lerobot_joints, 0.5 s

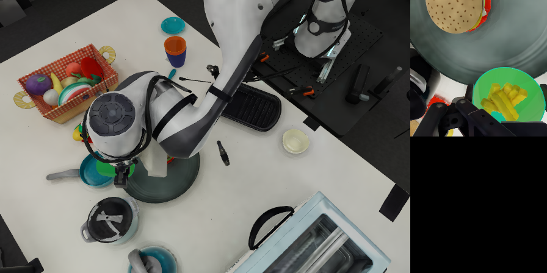R joints 7 55 -10 -69 -8 129 47, 778 -45 98, 8 -24 -97, 65 74 -13, 78. Camera 786 289 769, -30 -34 -89, -75 66 0
{"j1.pos": 6.7, "j2.pos": 54.6, "j3.pos": -9.7, "j4.pos": -69.1, "j5.pos": -8.3, "j6.pos": 128.6, "j7.pos": 47.5, "grip.pos": 88}

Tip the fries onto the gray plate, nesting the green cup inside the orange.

{"j1.pos": 24.5, "j2.pos": 52.1, "j3.pos": -26.8, "j4.pos": -90.2, "j5.pos": -23.2, "j6.pos": 153.2, "j7.pos": 71.9, "grip.pos": 70}
